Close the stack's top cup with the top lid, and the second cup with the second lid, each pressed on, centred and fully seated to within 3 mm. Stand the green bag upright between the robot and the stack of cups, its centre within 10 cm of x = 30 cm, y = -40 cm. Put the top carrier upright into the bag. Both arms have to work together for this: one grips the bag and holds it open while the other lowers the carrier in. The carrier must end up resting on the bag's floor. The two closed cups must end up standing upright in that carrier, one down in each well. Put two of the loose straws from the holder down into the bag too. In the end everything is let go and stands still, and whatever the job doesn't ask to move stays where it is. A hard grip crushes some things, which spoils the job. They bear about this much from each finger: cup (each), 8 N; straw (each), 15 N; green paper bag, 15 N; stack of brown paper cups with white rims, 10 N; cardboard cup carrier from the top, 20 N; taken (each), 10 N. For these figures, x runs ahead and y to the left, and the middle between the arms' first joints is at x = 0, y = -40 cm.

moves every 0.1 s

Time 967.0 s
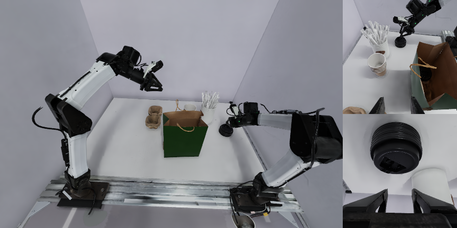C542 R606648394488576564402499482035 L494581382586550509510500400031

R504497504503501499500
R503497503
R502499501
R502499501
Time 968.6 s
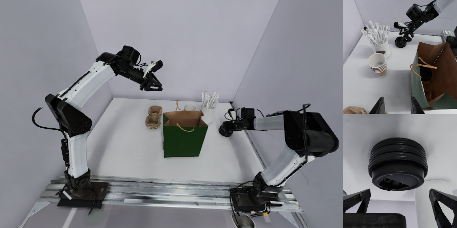C542 R606658395489575565402500483087 L494581382586551509510500401031

R500507502
R500508502
R500510500
R500510500
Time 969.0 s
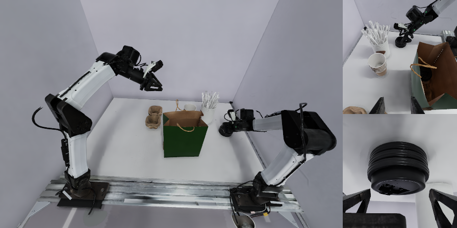C542 R606660395489575566402500483087 L494581382586551509510500401031

R500506500
R500503501
hold
hold
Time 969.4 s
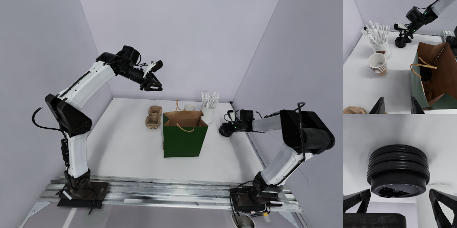C542 R606661395489574566402500483087 L494581382586551509510500401031

hold
hold
R500502500499500500487
R500502500499500500487
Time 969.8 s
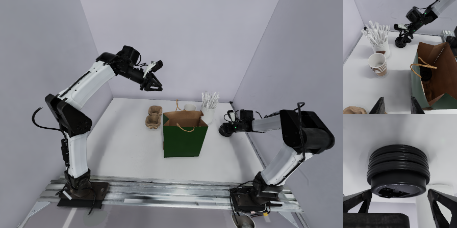C542 R606661395489574566402500483080 L494581382586551509510500401031

R500501500500500500492
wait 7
R500490500
R500481501
R497468502
R493457502
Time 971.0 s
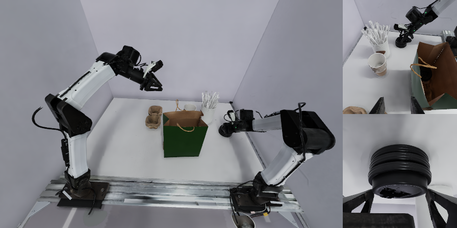C542 R606660395489576564401500483077 L494581382586551509510500401031

R478444498
R462438494503499500500
R448439487
R446442483500499500500
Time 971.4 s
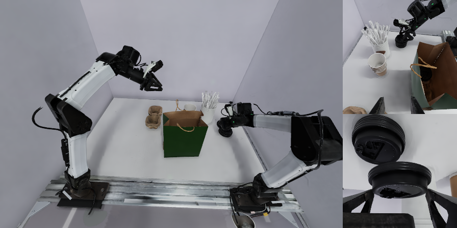C542 R594646393487574566402501479077 L494581382586551509510500401031

R449446486
R451449488499502500500
R455456495499503500500
R460462499500504500500
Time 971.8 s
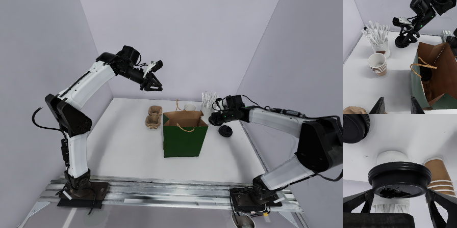C542 R577633391484574565403501476077 L494581382586551509510500401031

R468468503500505500500
R468476509499505499500
R467482513498504499500
R468482514499504499500
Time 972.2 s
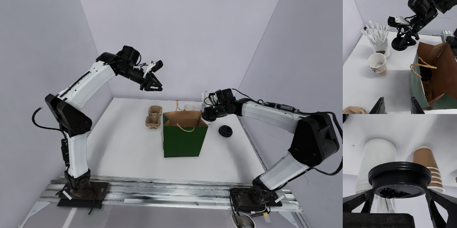C542 R567628393485575565403501477077 L494581382586551509510500401031

R467481516500503499500
R467480517501503500500
R468480518501503500500
R467481518501503500500
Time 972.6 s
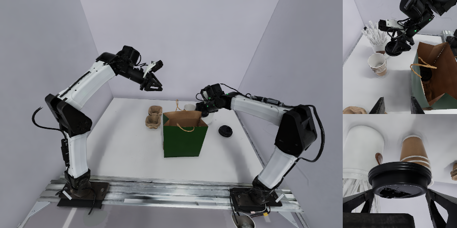C542 R554625400485575565403501477077 L494581382586551509510500401031

R466481518500503499500
R468481516
R472487520
R479494520
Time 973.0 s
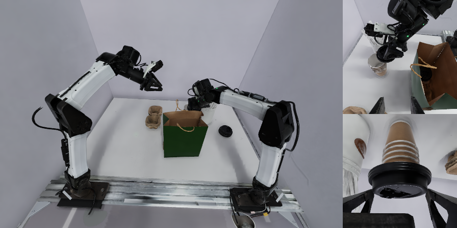C542 R543622407485575565403501477077 L494581382586551509510500401031

R487496517
R494500516
R498500513
R500497514
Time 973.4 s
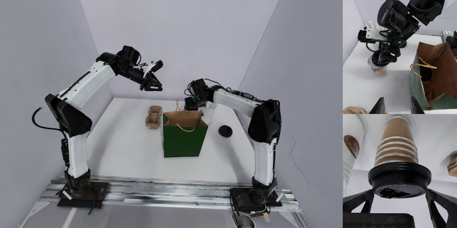C542 R540626412487576563402501478077 L494581382586551509510500401031

R501494512
R501492511
R502490511503501501500
R502489513504501501500
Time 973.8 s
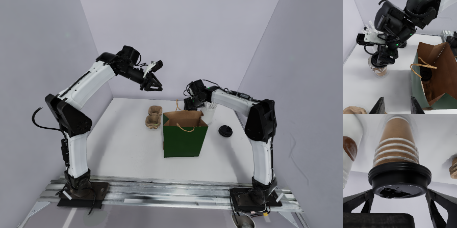C542 R540629414488577563402502479077 L494581382586551509510500401031

R501490513504500501500
R499491514504500501500
R499490515504500501500
R498487514504499502500
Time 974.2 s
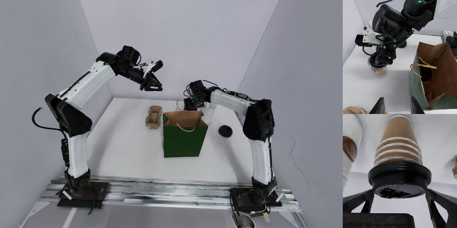C542 R540631416488577563402502480077 L494581382586551509510500401031

R499487510504499501500
R500487507503499501500
R499487505503499501500
R499487505503499501500
R499487505503499501500
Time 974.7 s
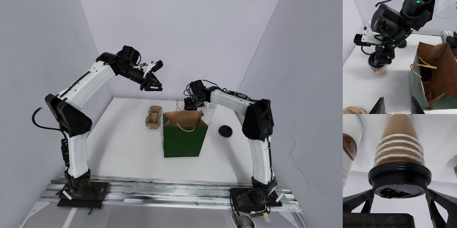C542 R540630417488576564402502480077 L494581382586551509510500401031

R499488505503499501500
R499490504
R499495502
R499498500
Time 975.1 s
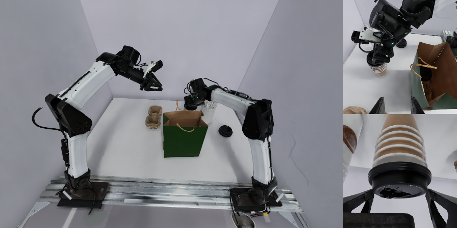C542 R540628418488575565402502480077 L494581382586551509510500401031

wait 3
R499504500
R500507502
R500511501499499500500
R501515501
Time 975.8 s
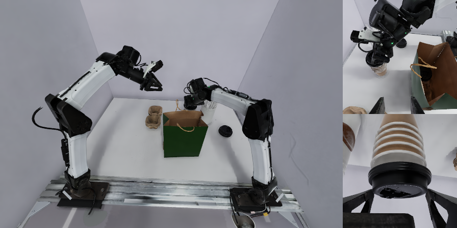C542 R539627419486574566402501479077 L494581382586551509510500401031

R501518499
R502522498
R502525497497500498500
R503526497497500498500
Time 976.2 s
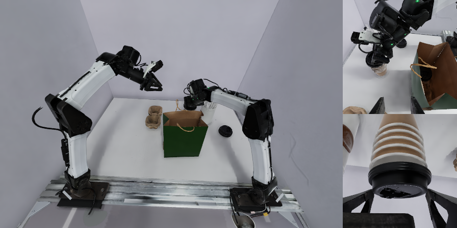C542 R539629419486573566402500478077 L494581382586551509510500401031

R502522497497500498500
R502519497
R502515497
R502514497
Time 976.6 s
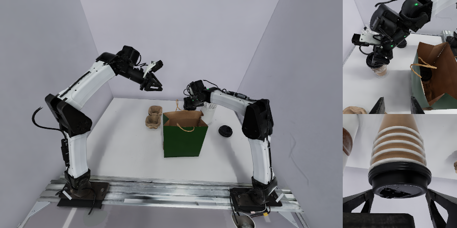C542 R539630420486574566402501478077 L494581382586551509510500401031

R503514497
R503514497
R503514497
R502512497
R502511496
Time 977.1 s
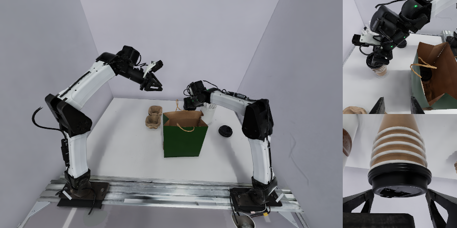C542 R539631420486573567402500478077 L494581382586551509510500401031

R502511495497501498500
R503511495497501498500
R503510495497501498500
R503510495496500498500
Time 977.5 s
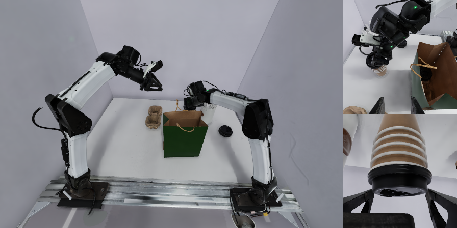C542 R540632420486573567402501479077 L494581382586551509510500401031

R503510494496500498500
R502507495497500499500
R501504496
R501503496
R502505496
R503507495
